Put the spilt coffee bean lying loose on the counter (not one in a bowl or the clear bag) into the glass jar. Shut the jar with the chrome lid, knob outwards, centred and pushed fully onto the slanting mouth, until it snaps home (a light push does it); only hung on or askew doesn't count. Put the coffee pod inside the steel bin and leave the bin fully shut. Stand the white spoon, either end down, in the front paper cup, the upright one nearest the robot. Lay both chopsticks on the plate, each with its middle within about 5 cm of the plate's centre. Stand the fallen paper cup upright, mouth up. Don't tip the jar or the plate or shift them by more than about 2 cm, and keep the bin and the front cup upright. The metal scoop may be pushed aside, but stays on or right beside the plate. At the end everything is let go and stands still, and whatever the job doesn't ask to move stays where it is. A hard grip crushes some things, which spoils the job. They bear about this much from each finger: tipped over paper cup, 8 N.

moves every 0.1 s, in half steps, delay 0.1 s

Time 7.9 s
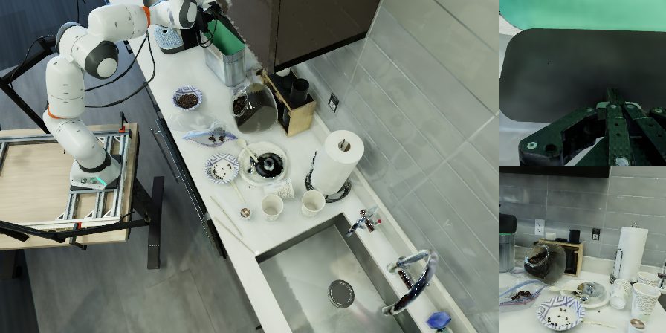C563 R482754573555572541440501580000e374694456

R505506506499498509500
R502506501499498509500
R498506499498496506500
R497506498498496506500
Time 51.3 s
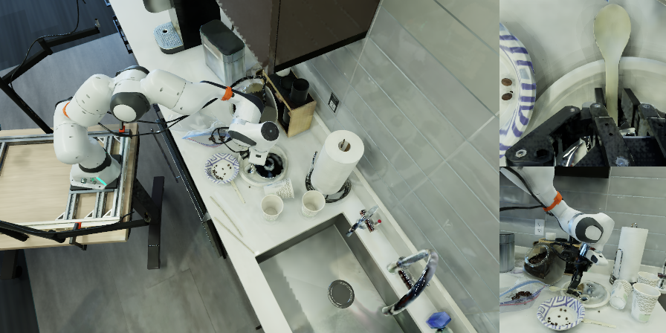C563 R505825435480594528582500558024e407715431

hold
hold
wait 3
R503500500500500500476
R503500500500500500476
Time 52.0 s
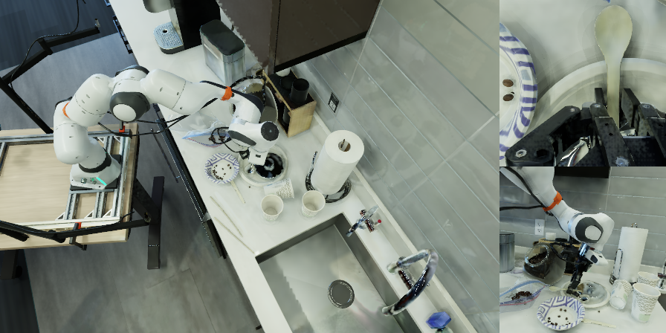C563 R504825435480594528582500558024e407715431

R502500501500500500479
R502500501500500500489
R502500501500500500491
R502500501500500500491
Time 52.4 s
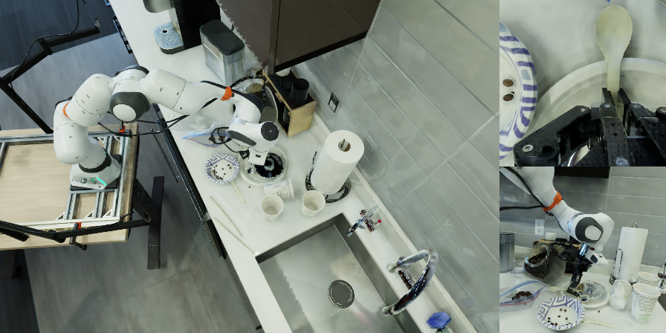C563 R504825435480594527582500558010e407715431

R503500500500500500491
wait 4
R503476500
R503452500
R502424494497500498491
R500404490495498496491
R500394473485494487491
R503394458478492479491
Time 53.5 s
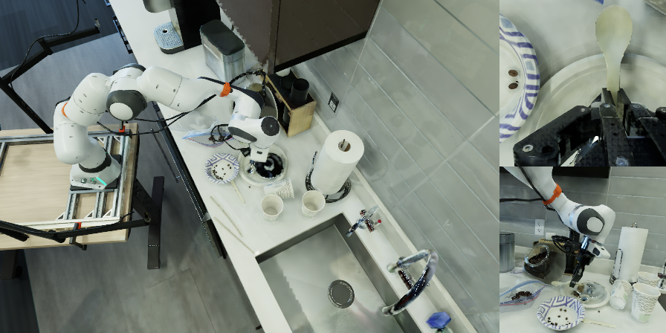C563 R507816433483595525580499559010e405712430

R504402446471490472491
R502412442469488468491
R500420438469486465491
R498424434469486465491
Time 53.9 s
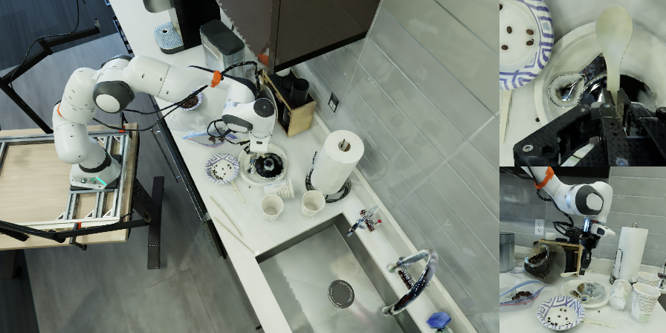C563 R511802426495599511577497564010e399704431

R500428428469484465491
R501432424470484466491
R501442424474484468491
R501450427478484472491
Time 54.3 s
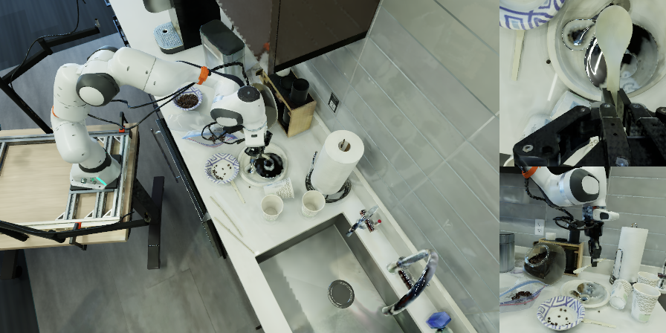C563 R516789412516598491571495570010e390695432

R501460427480486476491
R506464428482486477491
R510468425481488479491
R511472427483488480491
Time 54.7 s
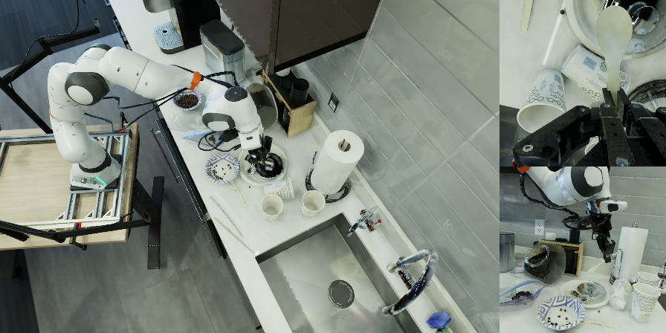C563 R519782400529594481566495575010e386692430

R513474425483488480491
R515474425483488480491
R517474423483488480491
R516474420483488480491
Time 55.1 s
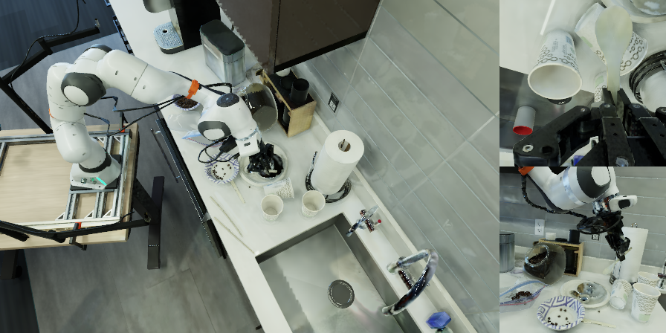C563 R523778388540588473562496579010e385691428

R517474419483488480491
R521474417483488480491
R522476415481488481491
R525478414481488481491
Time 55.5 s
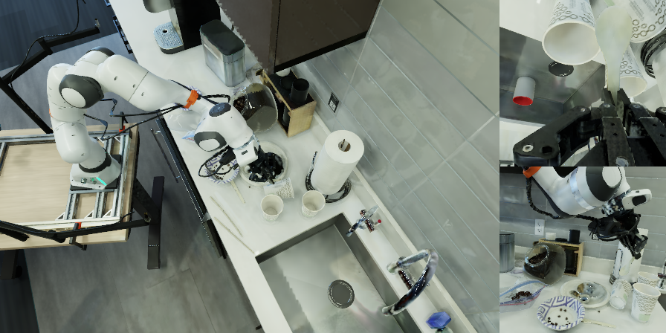C563 R526773375551580468557496582010e385691426

R525504424483490483491
R524532436485492484491
R518566461490494490491
R513590482494494495491
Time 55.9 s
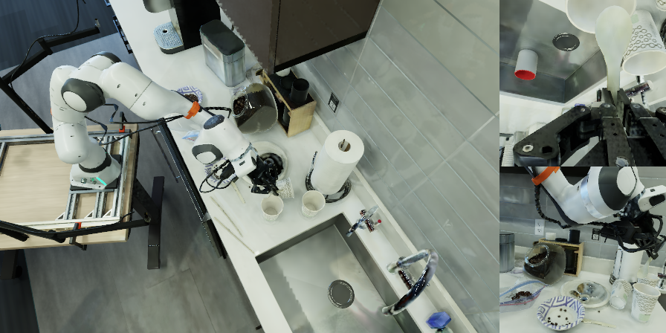C563 R529772364559572463554499584010e388693423

R509600494
R507600500
R506592499
R504582498
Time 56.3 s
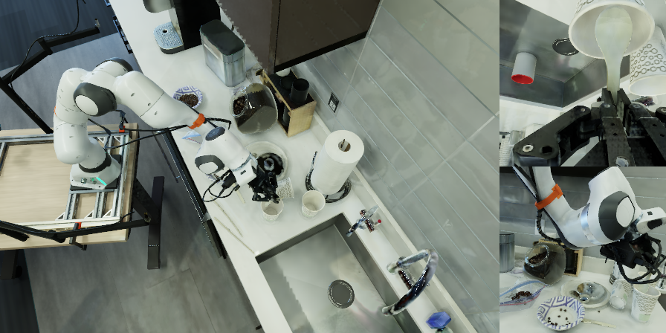C563 R530786362560571463552501586010e394698423

R504566498
R504554498505502496491
R504544498505504496491
R504538498506504495491
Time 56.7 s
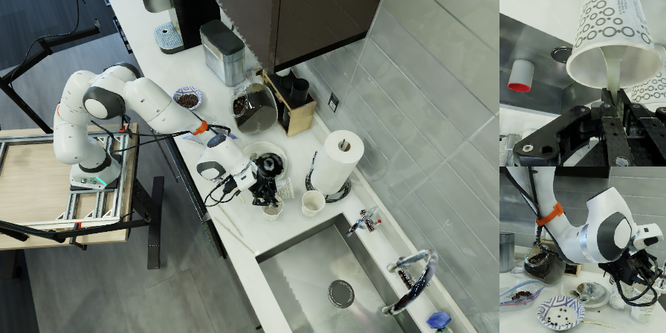C563 R530795362560571463551503586010e398702423

R504526498506504495491
R504524498505502496491
R504524498505502496491
R504524498505502496491
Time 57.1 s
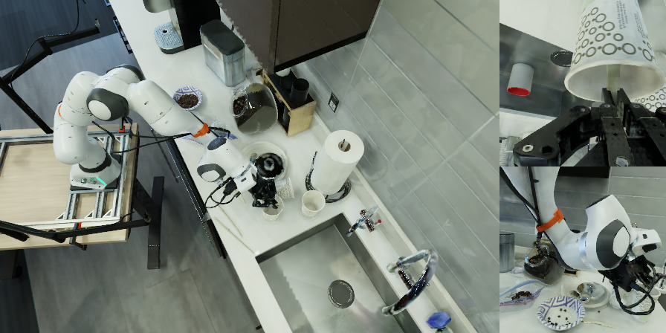C563 R530799362560571463551502586010e400704423

R504526498505504496491
R504528498505504496491
R504522498505504496491
R505516496505502496491
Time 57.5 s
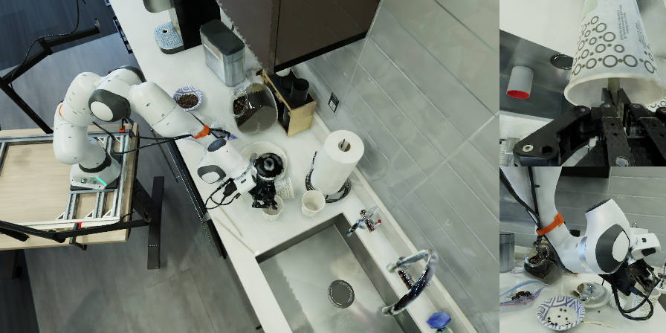C563 R529802363560571463551502586010e401705423

R507510498505502496491
R507506498505502496491
R507504498504502495491
R507504498504502495491
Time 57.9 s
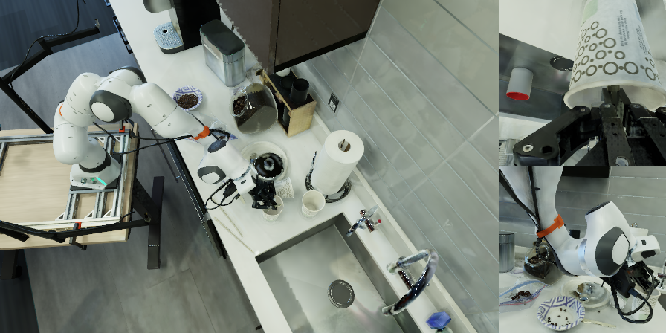C563 R529803363560571463551502586010e401706422

R505504496
R504504498
R504504498
hold
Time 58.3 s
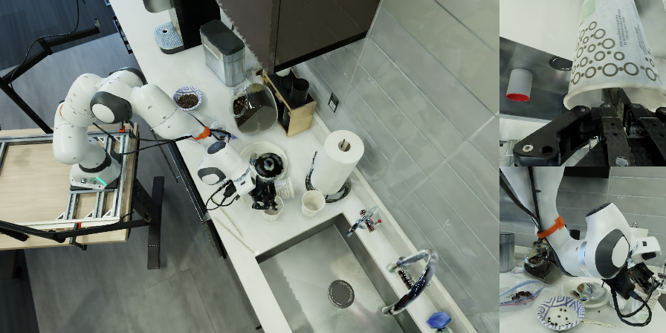C563 R530803362561570464552499585010e402706422

hold
hold
hold
hold
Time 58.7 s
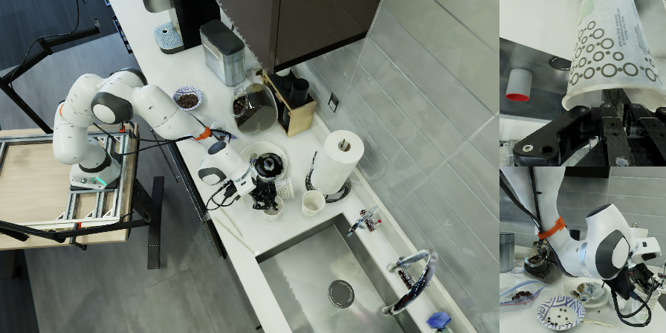C563 R530803362561570464552499585010e402707422

hold
R498498499499500502519
R498498499500500500519
R498498499500500500519
R497500500502500501509
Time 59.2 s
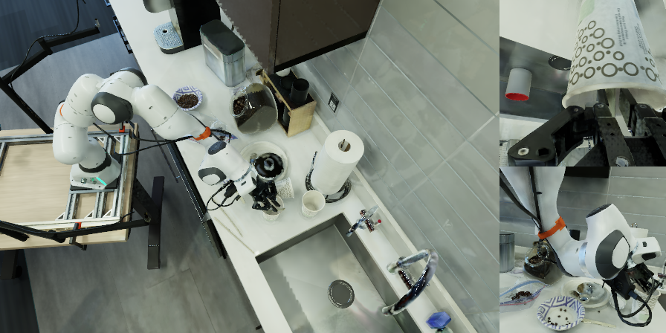C563 R530803362561570464552499586024e402707422

hold
hold
hold
hold
hold
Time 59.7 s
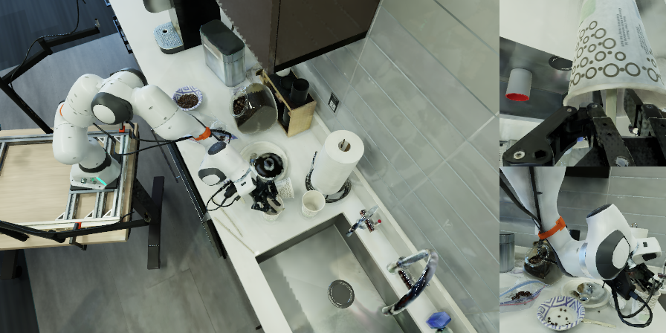C563 R530803362561570464552499585029e402707421

hold
hold
R485472507
R472450514
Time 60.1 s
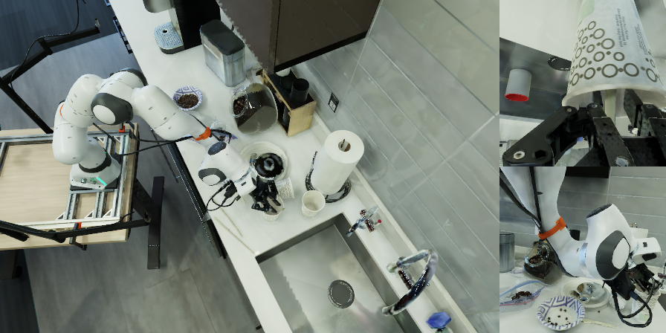C563 R530803362561570464552499586029e402706421

R453414530
R431390544
R420378565499502504495
R414378581501502506495
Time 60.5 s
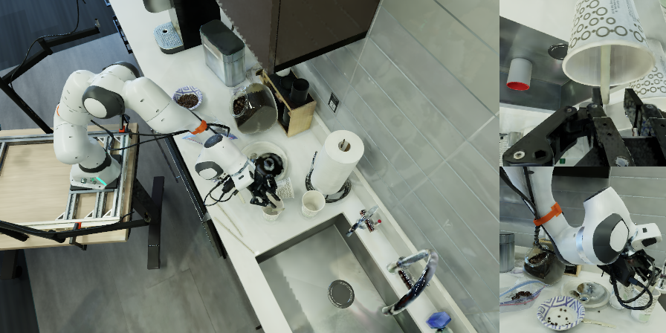C563 R529794363563569463552499586029e398702423

R417400583504502505500
R425420576506502505500
R442458549505502504500
R458482524
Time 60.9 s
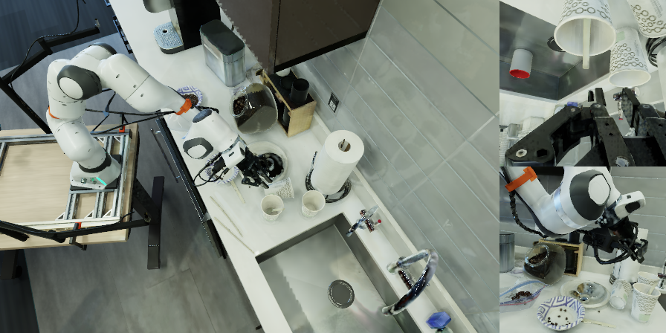C563 R521775375562569463551501586024e383690432

R472498507
R481502499
R487500501
R490496503
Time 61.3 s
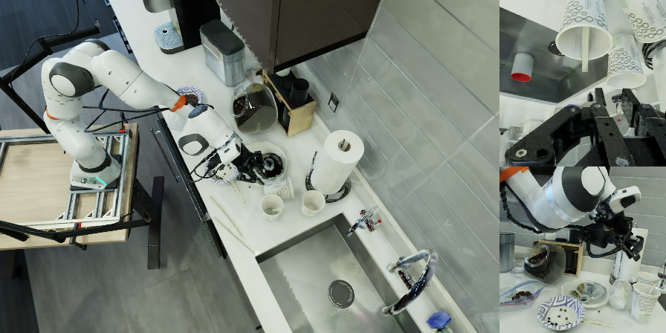C563 R517773377561571464551500586024e379688432

R492496504
R495496504
R498496503
hold
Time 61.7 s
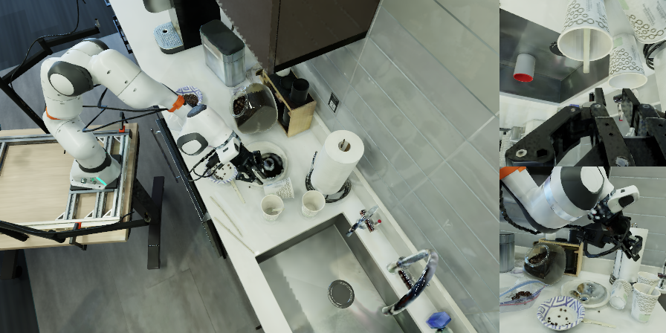C563 R516773378561570463552500585024e378687433

hold
hold
hold
hold
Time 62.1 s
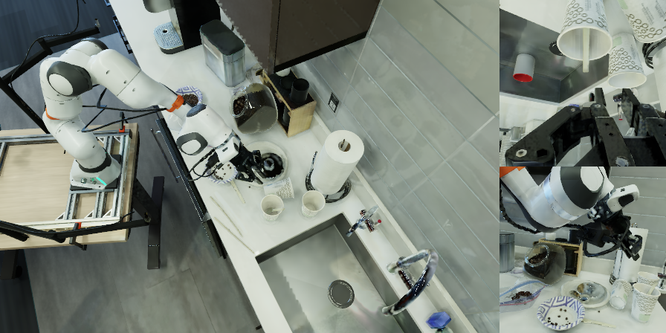C563 R516773378561570463552500585024e377687433

R501502498e503500500
R501506498496496505500e504502498
R501514498495492511500e507504498
R501522498490488517500e511506495
R506530499486482522500e516508495
R508534499483476527500e523512492
R511538495481470533500e527514490
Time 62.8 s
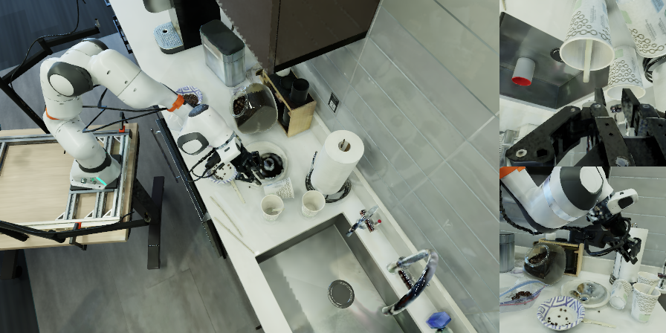C563 R515776378558573463548506587024e378687432

R511544495478466536500e531518491
R510552497479462539500e535520489
R510560500481458543500e540524489
R508568503481454546500e544526487
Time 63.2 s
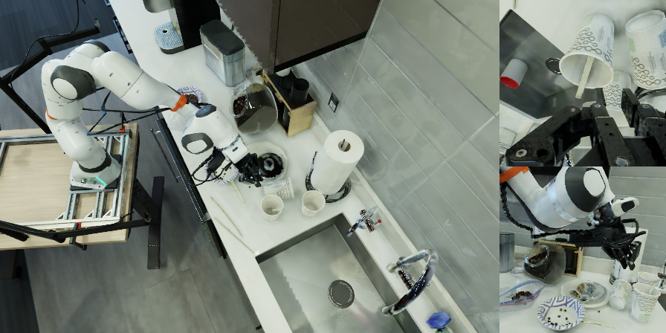C563 R514782379550579465531522592024e380688431

R508572506485450548500e547530487
R507576508486446549500e551532485
R505578511491444550500e552534483
R504580515495440548500e551536481
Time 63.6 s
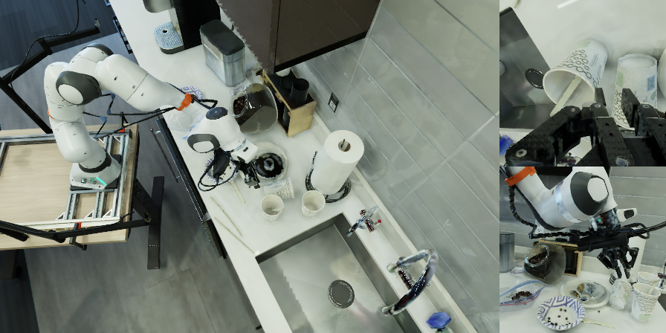C563 R511791382536588469497535594024e383690428

R501578518499438546500e551536478
R501576523503438544500e550536475
R498574526507438542500e548536471
R498570530512438538500e547536470
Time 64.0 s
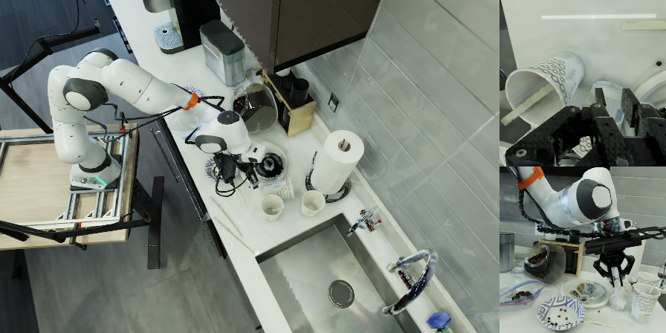C563 R508799385523594476460532586024e387692425

R498564533514440535500e545536469
R498558533516442532500e541534468
R501552533519446529500e539534467
R501548533522450524500e538534468
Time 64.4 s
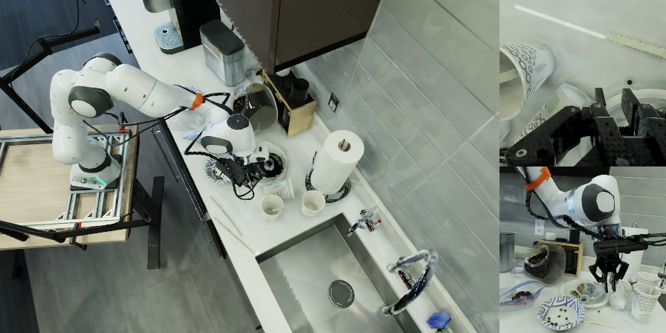C563 R504805390511598484431519570024e390694421

R503544530522456521500e535532469
R504540528523462517500e533530472
R507538525521468513500e530530475
R509534521519476509500e528528478
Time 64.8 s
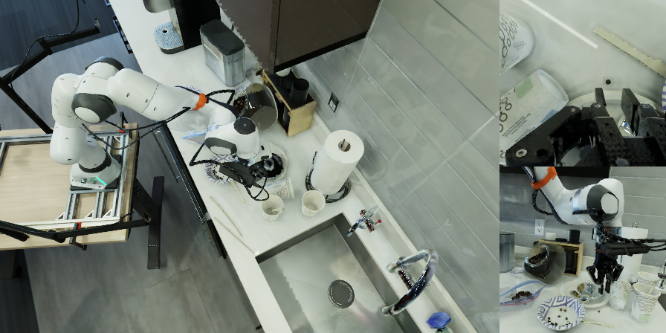C563 R502807394503600492415506553024e392696418

R511532515515484506500e526524482
R512530511514492505500e523524485
R513530509512496504500
R514530508512500501500
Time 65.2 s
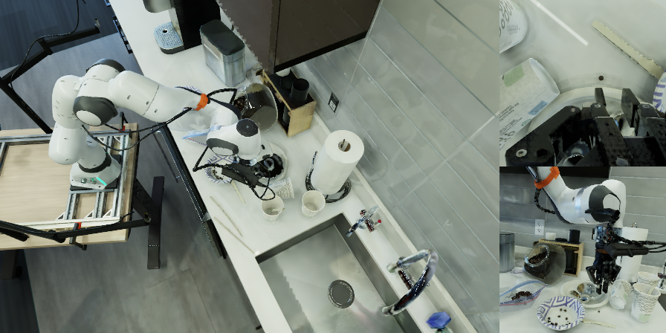C563 R502807395500600496411502545024e392696416

R514530508510500500500
R512530507510502500500
R513528502507502500500
R513520499
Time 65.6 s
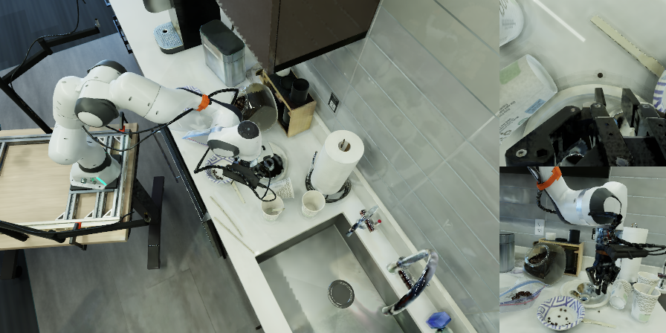C563 R502809396500600499410500544024e393697416

R510510500
R506500502
R500496503
R499494502
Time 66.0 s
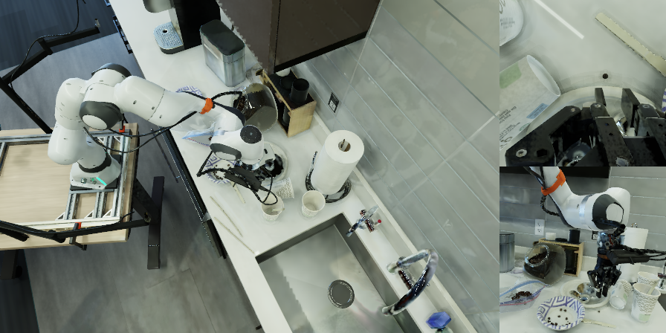C563 R504812396499600500411499545024e396700415

R497494500
R496496499
R494496501
R494496501
R494496501
R494496501
R493498500
R493500500
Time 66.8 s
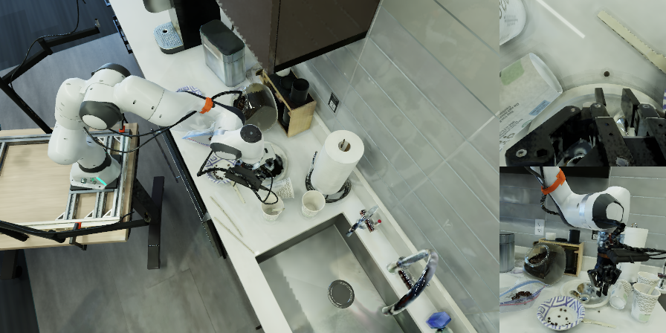C563 R504811396500600500411500545024e395700415

R493500500
R494502501
hold
hold
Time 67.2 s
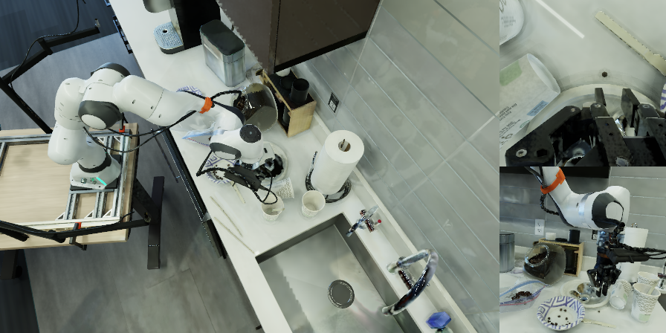C563 R503811396500600500411499545024e395699415

hold
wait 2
R498522493
R491544486
R489562482500502500500
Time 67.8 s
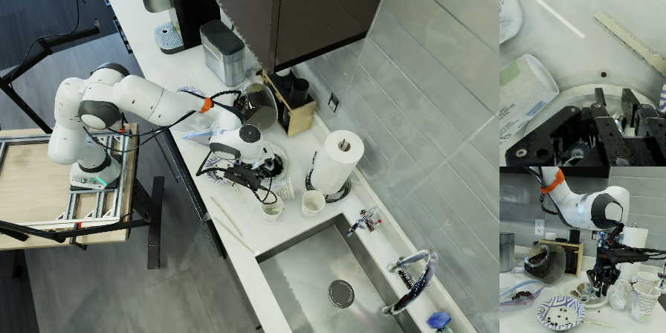C563 R503811396500600500411500545024e395699415

R490570480
R497556483
R502552487
R507546490
